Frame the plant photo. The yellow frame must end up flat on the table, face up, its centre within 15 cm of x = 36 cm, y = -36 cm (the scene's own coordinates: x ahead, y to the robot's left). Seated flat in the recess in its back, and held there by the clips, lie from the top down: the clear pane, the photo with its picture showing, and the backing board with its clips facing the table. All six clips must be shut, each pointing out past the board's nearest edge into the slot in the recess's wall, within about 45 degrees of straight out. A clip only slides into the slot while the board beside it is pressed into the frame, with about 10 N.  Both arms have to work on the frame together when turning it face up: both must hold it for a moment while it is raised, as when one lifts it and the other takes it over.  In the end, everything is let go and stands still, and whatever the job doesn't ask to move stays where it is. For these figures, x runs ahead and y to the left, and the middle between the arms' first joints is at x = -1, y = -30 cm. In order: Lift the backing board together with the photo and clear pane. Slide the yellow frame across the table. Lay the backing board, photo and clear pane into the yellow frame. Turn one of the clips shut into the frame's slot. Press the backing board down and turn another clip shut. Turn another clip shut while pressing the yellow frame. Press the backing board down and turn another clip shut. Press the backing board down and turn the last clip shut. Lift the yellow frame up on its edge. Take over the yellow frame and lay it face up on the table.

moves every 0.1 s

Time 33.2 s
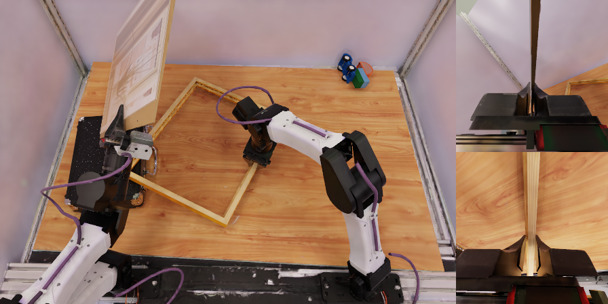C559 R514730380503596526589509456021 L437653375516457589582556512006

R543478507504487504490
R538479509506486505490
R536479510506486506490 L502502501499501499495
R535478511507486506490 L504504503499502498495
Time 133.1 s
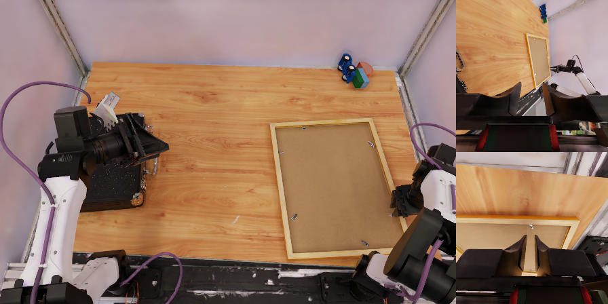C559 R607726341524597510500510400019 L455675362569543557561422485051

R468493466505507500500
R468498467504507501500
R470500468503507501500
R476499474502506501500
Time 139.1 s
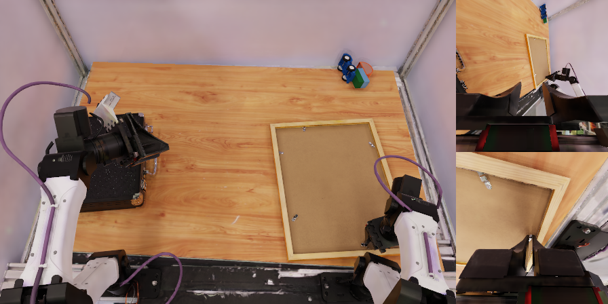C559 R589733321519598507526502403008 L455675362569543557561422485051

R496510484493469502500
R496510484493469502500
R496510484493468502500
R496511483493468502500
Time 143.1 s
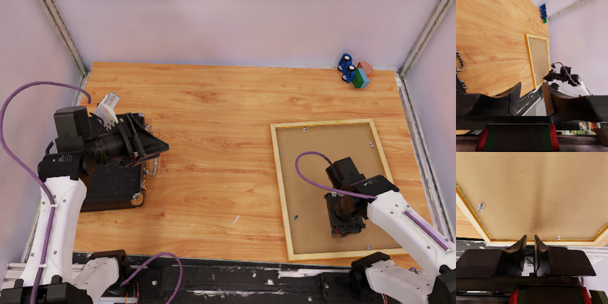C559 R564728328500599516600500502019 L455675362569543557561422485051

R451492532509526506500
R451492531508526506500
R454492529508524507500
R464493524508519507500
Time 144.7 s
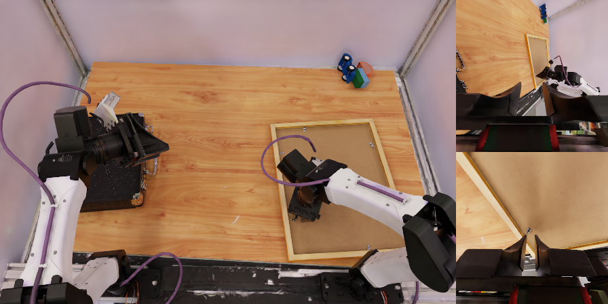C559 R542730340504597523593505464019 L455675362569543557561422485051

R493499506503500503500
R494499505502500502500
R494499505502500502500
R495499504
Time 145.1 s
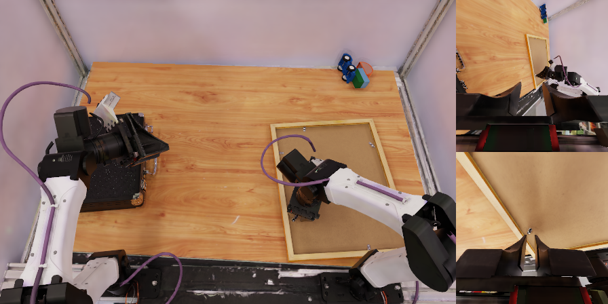C559 R541730340504597523593505464019 L455675362569543557561422485051

R495499504
R496498503
R497499502
R498499501
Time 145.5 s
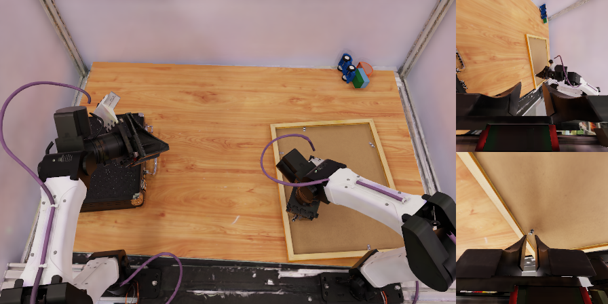C559 R540730341503597525593507464019 L455675362569543557561422485051

hold
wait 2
R499500499500498499500
R499501498499495498500
R500504498498495497500
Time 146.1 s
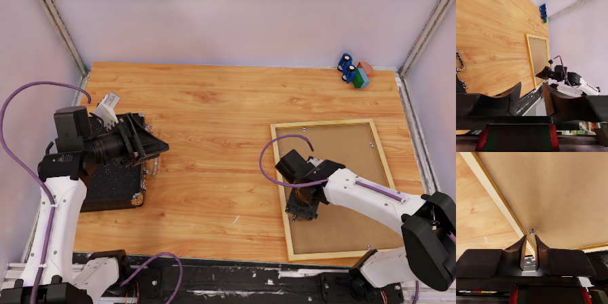C559 R540730340503597524594506465019 L455675362569543557561422485051

R502506498497496497500
R502506499497497497500
R502506499497497497500
R503506498497498497500
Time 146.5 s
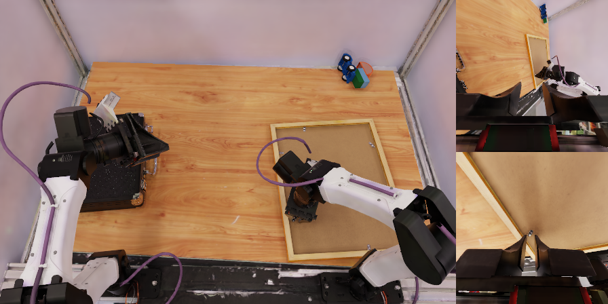C559 R540733340505598521594503466019 L455675362569543557561422485051

R502505499498498497500
R502505499498498497500
R503507498497498497500
R500500500500500500500
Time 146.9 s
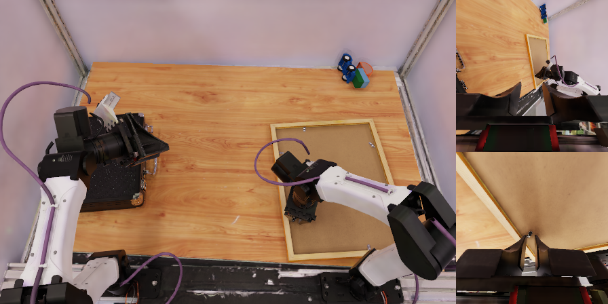C559 R541734339507598519594500466019 L455675362569543557561422485051

R500500500
R500499500
R500498500
R501497499
R501496499
R501496499
R499497499500499500488
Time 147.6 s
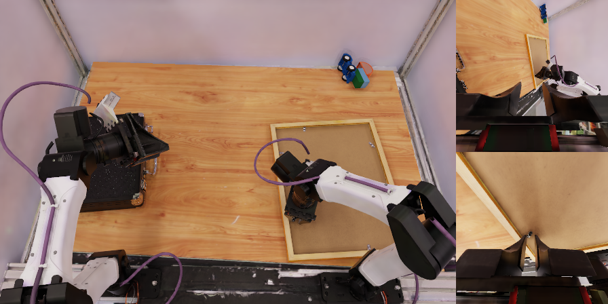C559 R541734339507598519594500466018 L455675362569543557561422485051

R498498499500498500488
R498498498500498500491
R500499498499498499500
R502501495498498498500
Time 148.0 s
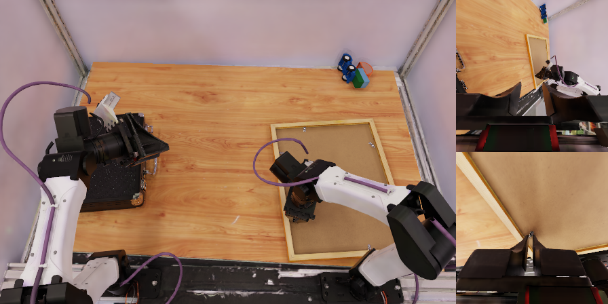C559 R540734340507598520594500467010 L455675362569543557561422485051

R504504493497498498500
R506507490495491497500
R509510487493484495500
R509510487493477496500
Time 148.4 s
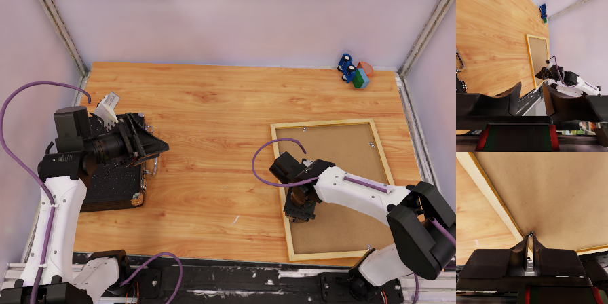C559 R540734340506598521596500470010 L455675362569543557561422485051

R509510487493473496500
R509510487493471496500
R509510486493471496500
R509510486493470496500
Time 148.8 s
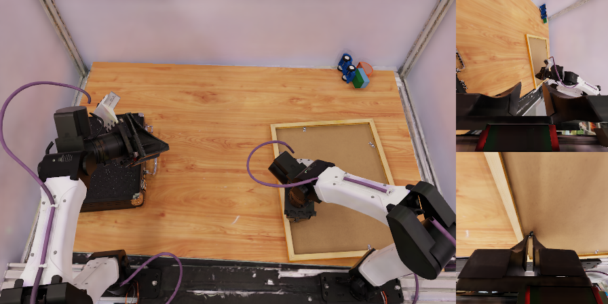C559 R539734340502598521600499495009 L455675362569543557561422485051

R510510486493470496500
R510510486493470497500
R510510486493470497500
R511510485493470497500
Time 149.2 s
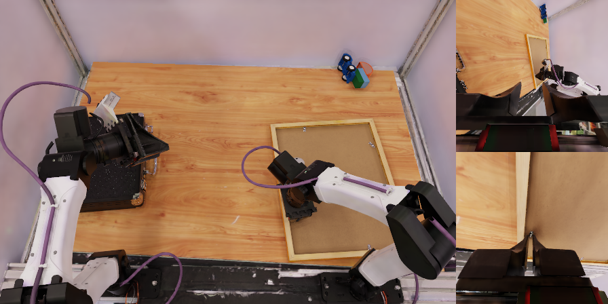C559 R539734339497598520598499520009 L455675362569543557561422485051

R511510485494470497500
R511510485494469497500
R511510485494469496500
R512510485494469496500
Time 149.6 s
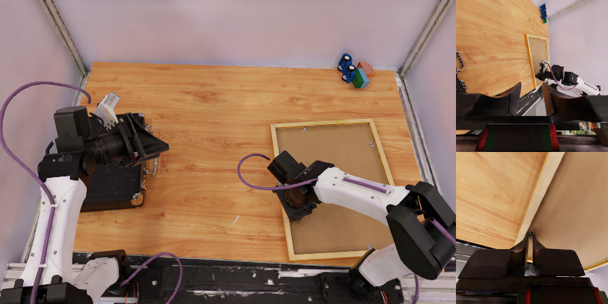C559 R538734339492598518591499541009 L455675362569543557561422485051

R512510485494470497500
R512510485494470497500
R512510485494470497500
R513510485494470497500
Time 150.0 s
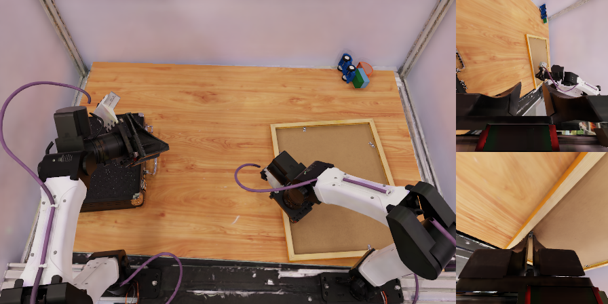C559 R538734339487598515576500565009 L455675362569543557561422485051

R513510485494469496500
R513510485494469496500
R513510486494469496500
R513510486494470496500
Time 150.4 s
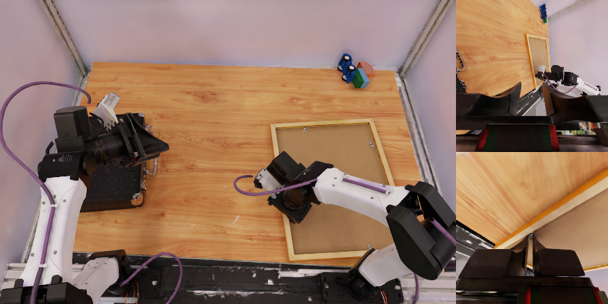C559 R538734338484598511557500582009 L455675362569543557561422485051

R513510486494470496500
R513510486495470496500
R513510487495470496500
R514510487494469496500
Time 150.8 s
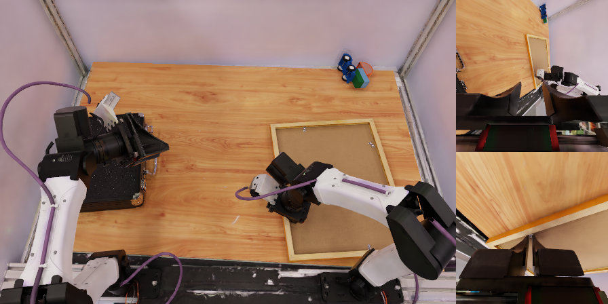C559 R537734338481598506535500594008 L455675362569543557561422485051

R514509487494469496500
R513509487494469496500
R513509488495469496500
R513509488495469496500
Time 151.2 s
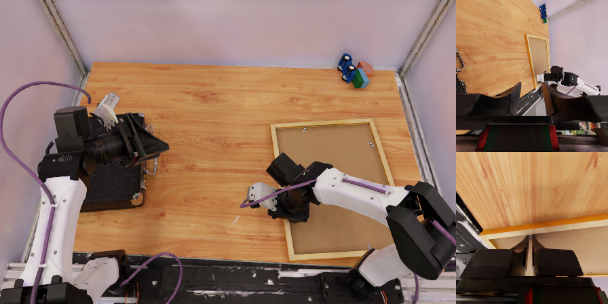C559 R537734337480598502513501599007 L455675362569543557561422485051

R513509489495469496500
R513509489494470496500
R513509489495470496500
R513509490495477496500
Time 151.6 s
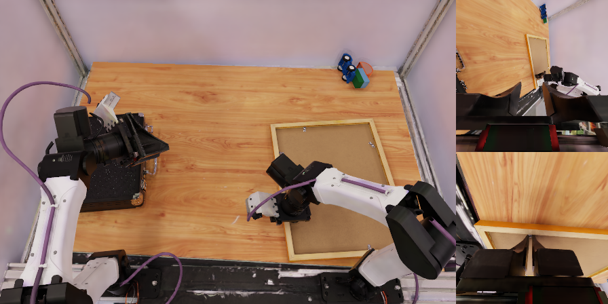C559 R538734337480598496485501599007 L455675362569543557561422485051

R513509490495484496500
R508505495497490497508
R504500499499494499508
R501497502500496500507
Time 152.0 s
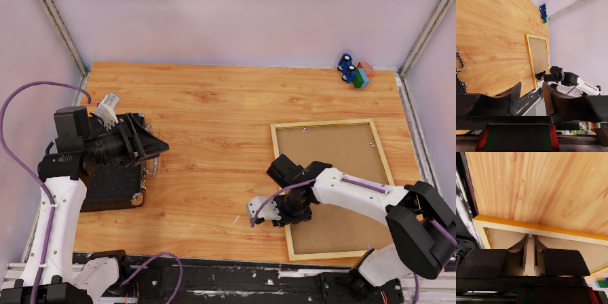C559 R538734337481598495477500597014 L455675362569543557561422485051

R497493504501497502500
R497488503501497503500
R497485502500497503500
R503481504499498502500
